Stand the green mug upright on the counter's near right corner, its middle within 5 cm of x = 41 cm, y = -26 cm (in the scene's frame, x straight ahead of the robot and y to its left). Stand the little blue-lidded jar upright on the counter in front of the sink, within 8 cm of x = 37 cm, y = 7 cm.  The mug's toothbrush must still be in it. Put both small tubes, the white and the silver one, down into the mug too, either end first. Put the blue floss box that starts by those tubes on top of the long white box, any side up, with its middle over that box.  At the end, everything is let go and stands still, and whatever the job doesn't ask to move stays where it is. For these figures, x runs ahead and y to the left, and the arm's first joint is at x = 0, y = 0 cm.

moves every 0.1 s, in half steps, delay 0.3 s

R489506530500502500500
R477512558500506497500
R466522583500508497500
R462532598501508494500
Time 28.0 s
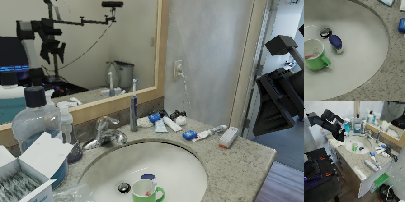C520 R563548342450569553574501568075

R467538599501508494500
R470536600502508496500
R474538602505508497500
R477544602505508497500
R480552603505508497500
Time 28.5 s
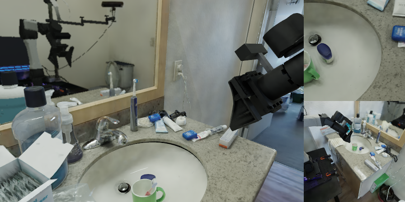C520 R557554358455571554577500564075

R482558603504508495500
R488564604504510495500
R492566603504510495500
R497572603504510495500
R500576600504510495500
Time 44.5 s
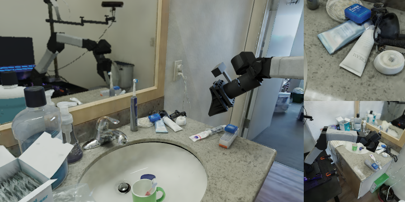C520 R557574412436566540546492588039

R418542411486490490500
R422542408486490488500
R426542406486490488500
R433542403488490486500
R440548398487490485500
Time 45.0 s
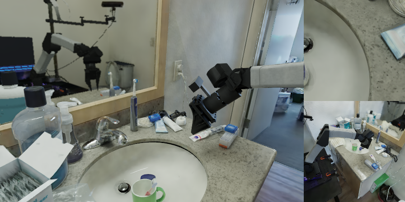C520 R538585394436573524534499594033

R452546404488492486500
R460536416489492488500
R471528435493496490500
R480520451496498491500
R493516466497500492500
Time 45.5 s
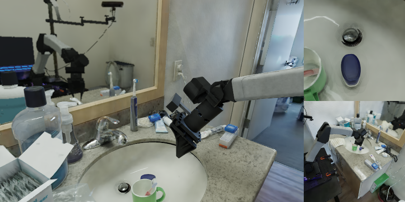C520 R525595373441580510523505597033

R497510475498502494500
R501506487
R503502493
R502498496
R502498496
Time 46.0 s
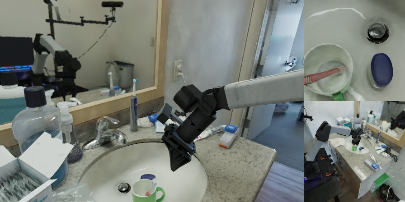C520 R522598366443582507520506598033

R502498496
R502498496
R500498497
R499496498
R497492500
R498492501
R498492501
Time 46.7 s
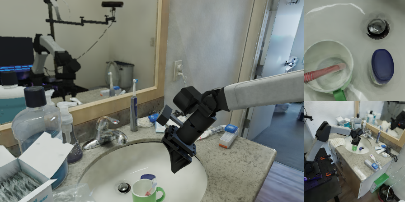C520 R522598366445583507522506597033

R498492501
R498492501
R475498510502502499500
R452504519502504499500
R434512525502506496500
R433530520500508493500
R449552507495508486500
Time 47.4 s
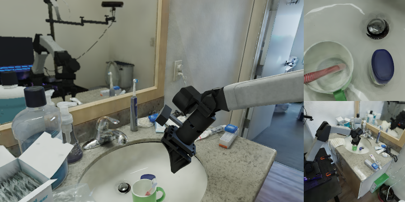C520 R519597367444583509523505597033

R458560500494510485500
R468564496494510485500
R473564492494512485500
R488550494494508487500
R499554491493506490500
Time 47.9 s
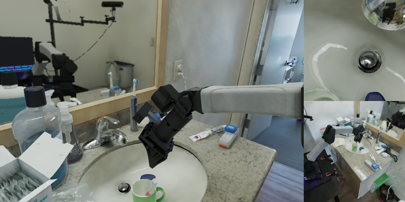C520 R504600371445582514526500597033

R509556491493506490500
R508558494494504492500
R507558495495504493500
R504558495
R504558495
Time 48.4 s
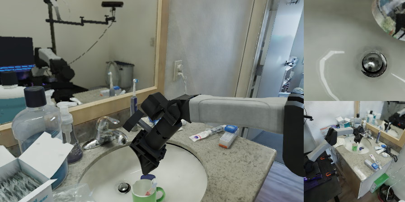C520 R501606370448584515529501596033

R502550496
R500542500
R500538500
R500532500
R498522501
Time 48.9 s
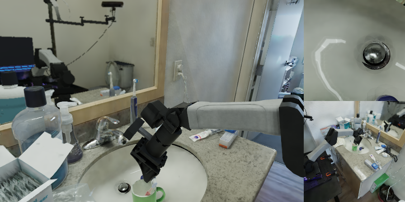C520 R503612369450586515530501595033

R495514503
R495510503
R497510502
R497510502
R498510501
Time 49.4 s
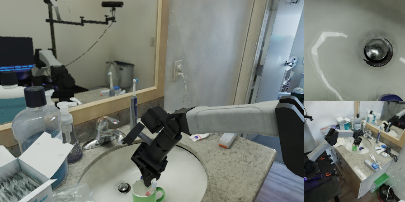C520 R503615369450586514530502595033

R500512500
R500512500
R500510500
R502510499
R502508499
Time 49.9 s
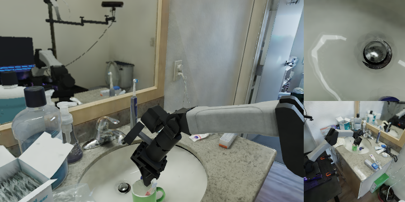C520 R502615369450585515530501595033

hold
hold
hold
R498496501
R498496501
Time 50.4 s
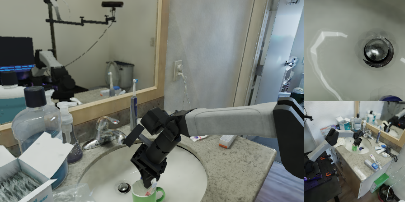C520 R503616369450586514530502595033

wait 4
R500500500500500500467
R502500499500500500467
R502502499500500500481
hold
hold
hold
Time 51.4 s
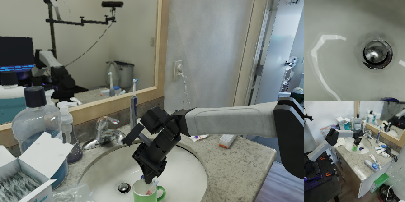C520 R502616369450585515531501595004

hold
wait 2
R503502498
R505502497
R505502497
R505502497
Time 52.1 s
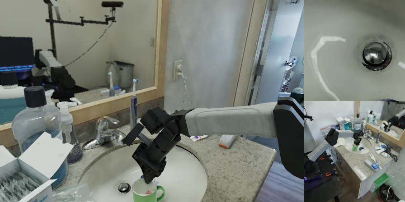C520 R502616370449585515531501595004

R505502497
R505502497
R505502497
R505502497
R505502497
R504502495
R489476508506500505497
R475448520512500514497
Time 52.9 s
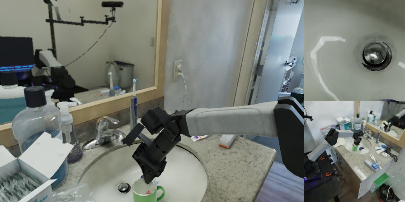C520 R502616370449585516531501595004

R467410526517500520497
R460372531521500527497
R459332532528500532497
R459340532526500530497
R462362529522500528497
R462358529524498530497
R482358533521502527497
R496338540522506528497
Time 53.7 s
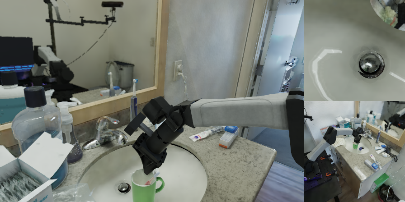C520 R500603371444580520531498595004

R497348537521506527497
R520366542519510523497
R546396551514516517497
R567418556509520513497
R544428552511518512497
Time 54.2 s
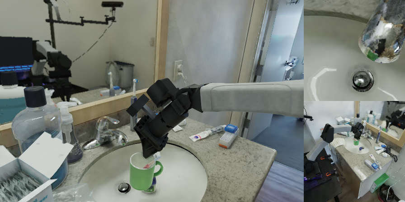C520 R500589373439575525532494595004

R545424549512518514497
R548416544513518515497
R562412539512520514497
R537410538514514517497
R541410544517518517497
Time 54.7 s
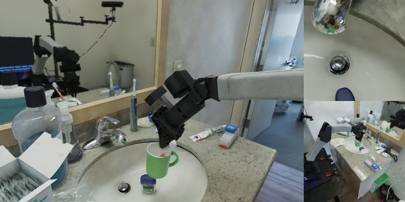C520 R515588378445578529542496591004

R552416542516520516497
R568424537512522514497
R545426536515516514497
R547424538516518516497
R553426533516518516497
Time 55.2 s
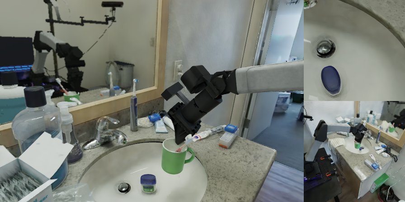C520 R529584380449579533551497586004

R568430530515522514497
R544428530516516513497
R547428538518520514497
R552432539516520513497
R569438532515524511497
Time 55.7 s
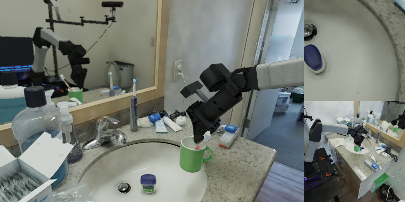C520 R544582381454581537560498580004

R550438533515520511497
R555438537515522511497
R556438541515522511497
R572444540514526510497
R553444536514520510497
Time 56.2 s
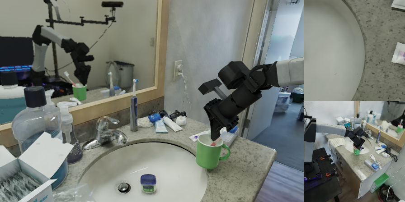C520 R557580383459581542570498572004

R558444540513522508497
R559442542513524508497
R573444541512528506497
R556444534512522506497
R563444536511524505497
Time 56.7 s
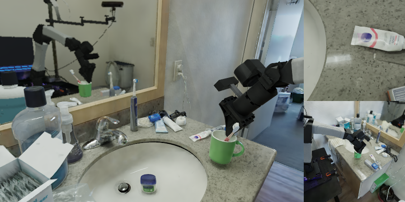C520 R570580386465581547579499562004

R565446540510526503497
R576444544508530504497
R554440542511522505497
R559440549513524505497
R565448547511526505497
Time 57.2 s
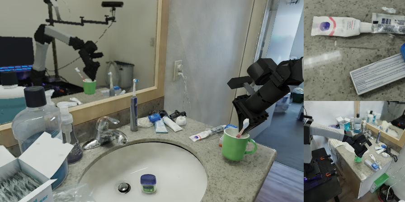C520 R583579389473583549587500549004

R576452549508530504497
R556456544510522503497
R562472542508524501497
R563488536506522501497
R556492534504522502497
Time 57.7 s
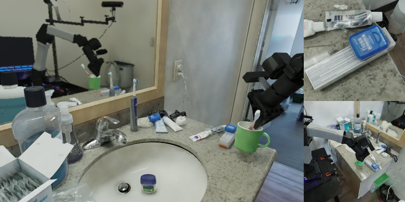C520 R598574395481583553594500534004

R538504532507516503497
R522508531510510503497
R509512530511506502497
R505514531511504502497
R503504535514504502497
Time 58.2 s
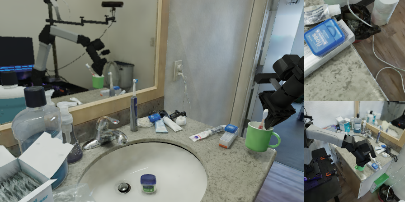C520 R607578396488585552597500523004

R501498539517504503497
R501496539517502503497
R501498539517502503497
R499498537516502501497
R498500536514502502497
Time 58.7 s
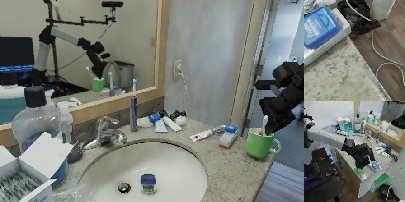C520 R607583395488585551597500523004

R501504529511502502497
R501504526510502503497
R502502523508502501497
R501502519506502501497
R501502519
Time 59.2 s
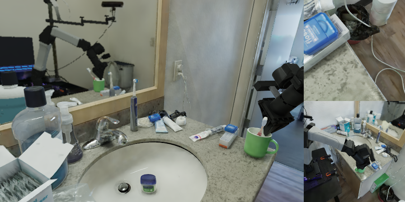C520 R607583397487583554597500523004

R501502519
R503502518
R501502519
R502502516
R502502513
R501502512
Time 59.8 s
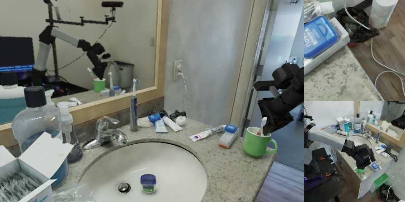C520 R607583398487582555597500523004

R501502509
R502502506
R502502506
R502502503
hold
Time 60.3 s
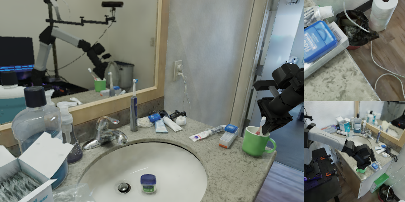C520 R607583399487582556597500522004

hold
hold
R500502497500500500523
R500502497500500500523
R500502497500500500520
R500492497
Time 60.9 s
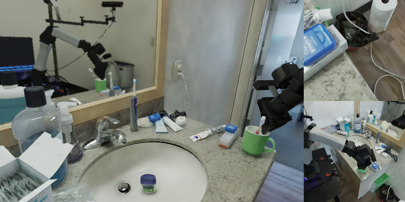C520 R607583400487581557598500522006

R500484500
R498484501
R498484501
R498484501
R498450518518500502500
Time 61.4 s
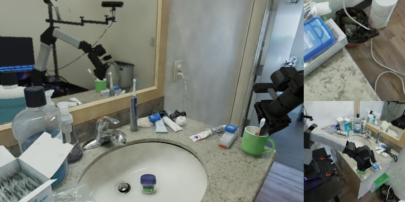C520 R607586399488583555598500522026

R497418534531500502500
R496376530540500504500
R496348522545500505500
R482342498542492504536
R464348481541486503536
R436378457534472500523
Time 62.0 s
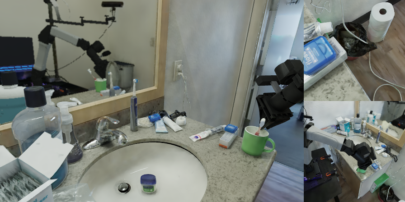C520 R607574402486574566598499522026

R412406442529460496500
R391444443521450495500
R385466452515446494500
R385506479506448491500
R383538497497448490500
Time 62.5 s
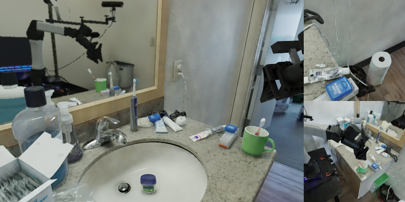C520 R597548394475556579594493534062

R380570511491450487500
R379590522485452486500
R379596520485454486500
R380590511487454489500
R382586500489454491500
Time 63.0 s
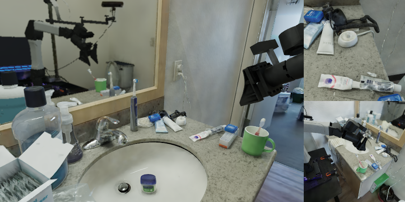C520 R576556392456560567579490561062

R382588496489454491500
R384594489489454491500
R387600482487456489500
R392606472486456490500
R394606465486456490500
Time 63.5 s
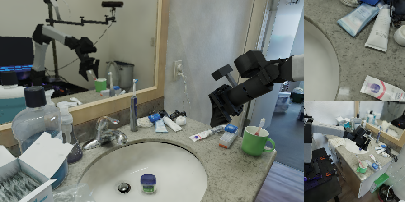C520 R554575393445569548559492580062

R402610455486456490500
R405612449486456490500
R419604447486460490500
R428596450487464492500
R446576455488472494500
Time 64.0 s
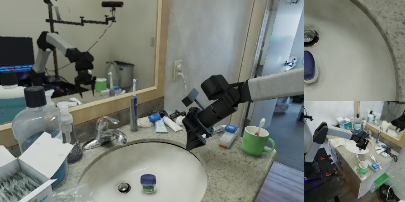C520 R535595387440575527537496593062

R456562462489476495500
R469544470493482497500
R475532479494486499500
R483524483496490498500
R486522488496492498500
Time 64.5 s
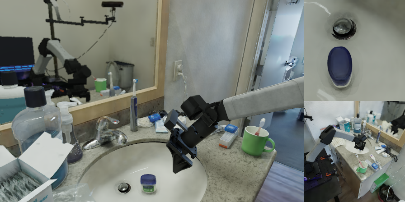C520 R525609380439578513522500598062

R489522488496492498500
R489522488496492498500
R489520488496492498500
R487520489496494498500
R492518489496494498500
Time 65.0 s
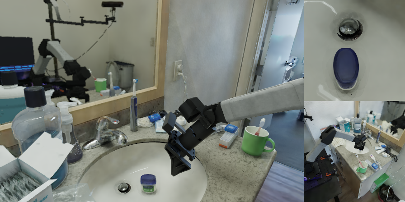C520 R524609379439578512520500598062

R496512488496496498500
R500504493
hold
R500498503
R500498503
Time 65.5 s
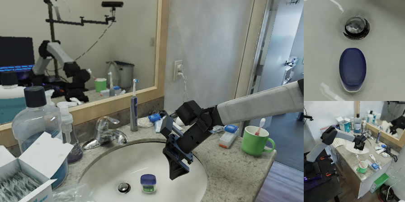C520 R523612377439579509517502599062

hold
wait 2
R480506509
R460512516
R444518518
R441524507
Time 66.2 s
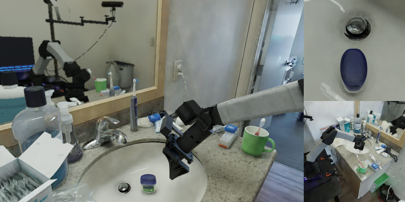C520 R522612378439579509517502599062

R447528498495500496500
R452530498494502495500
R463536497495504493500
R472540495495506493500
R490532493495506493500
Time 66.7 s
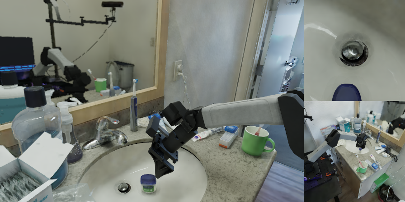C520 R509615382437577508513501599062

R497534495495506493500
R500532497497506495500
R497530502499506496500
R498530501
R497526502
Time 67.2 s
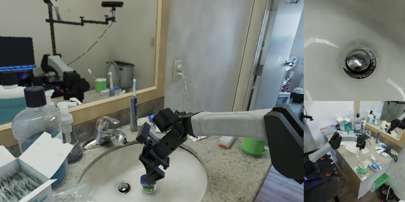C520 R504622381438578506513503599062

R498522501
R498518504
R496520505
R495520506
R496520505
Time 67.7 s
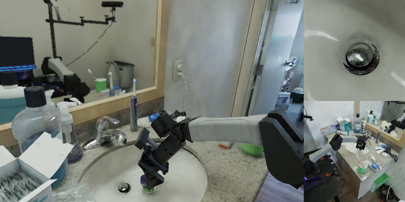C520 R504626380440580506514504599062

R498518504
R496512505
R496508505
R496508505
R498508504
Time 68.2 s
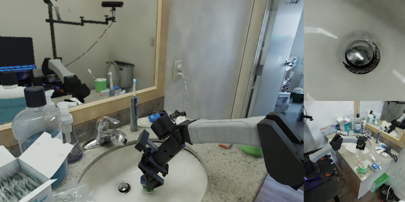C520 R504628380440580506514504599062

R501508502
R503510498
R503508498
R503506498
R503502498
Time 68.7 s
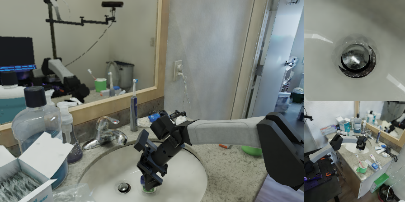C520 R504628381439579508516502599062

hold
hold
R498494501
R497494502
R497494502
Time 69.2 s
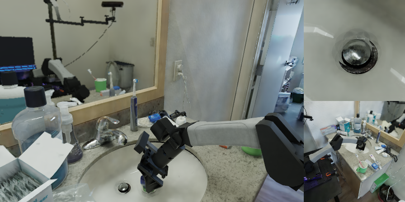C520 R504630380440580508516503599062

R497494502501500502493
R497494502501500502493
R498494501501500502485
R498494501501500502485
R498494501501500502485
R500496500
R500496500
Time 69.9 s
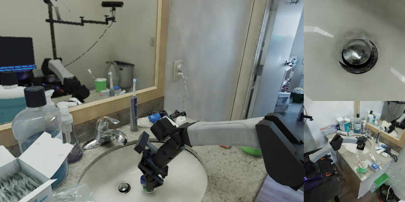C520 R504630381440579508516502599034

R500496500
R502496499
R502496499
R502496499
R502496499
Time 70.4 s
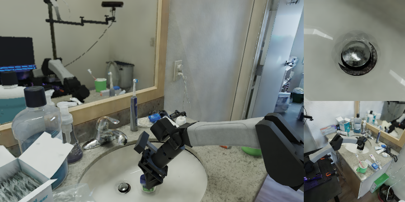C520 R504630381439579508516502599034

R502496499
R502496499
R502496499
R502496499
R502496499
R502496499
R502496499
R502496499
R502496499
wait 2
R488472514507500507493
R474446529513500515493
R464408535519500521493
R457372543526500526490
R453340548528500529490
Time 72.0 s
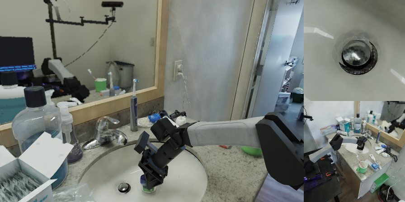C520 R504629380440579508516502599033

R458366542526498526490
R460366541526498526490
R472376530522500524490
R482372523521500522490
R495372511517502520490
